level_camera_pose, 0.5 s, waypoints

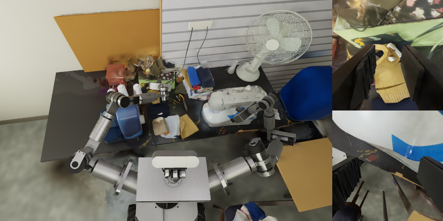R 496 1033 517, -3 97 25, 80 -13 59, 72. L -42 1071 793, -17 75 64, 98 20 2, 31. Camera 1233, 2 88 48, 100 -2 0
R624758379497597525580487559072 L490768448483575564598520502031

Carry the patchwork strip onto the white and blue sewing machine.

L488772436485587547582537457031
